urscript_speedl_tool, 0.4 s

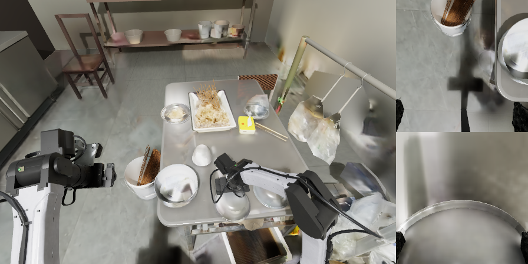R 136 801 406, 2 97 24, 100 -4 8, 94. L -324 523 306, -2 89 46, 100 -2 7, 94. Camera 838, -1 72 69, 100 2 0

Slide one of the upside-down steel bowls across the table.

speedl(in_tool([-0.050, 0.002, -0.013, 0.00, 0.00, 0.00]), a=5) # right
rq_move(0) # right
speedl(in_tool([0.000, 0.000, 0.000, 0.00, 0.00, 0.00]), a=5) # left
rq_move(0) # left
